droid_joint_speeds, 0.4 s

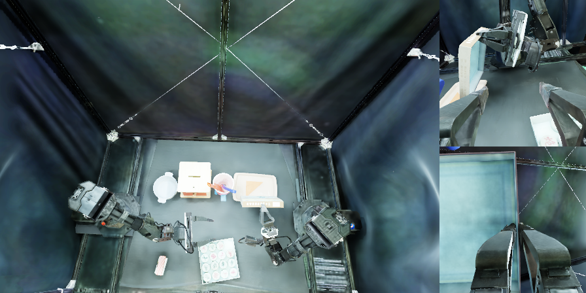R joints 39 16 48 -81 116 56, 21 -190 215, 88 34 33, -36 3 93, 2. L joints -23 6 50 -34 -62 25, -76 12 186, 10 -99 1, -99 -10 -12, 61. Camera -209 -6 1229, 44 0 -90, 3 -100 2

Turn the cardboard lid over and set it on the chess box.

[0.40, 0.05, -0.33, 0.21, 0.04, -0.16, 1.00, -0.02, 0.37, -0.20, -0.06, -0.15, 0.10, 0.00]
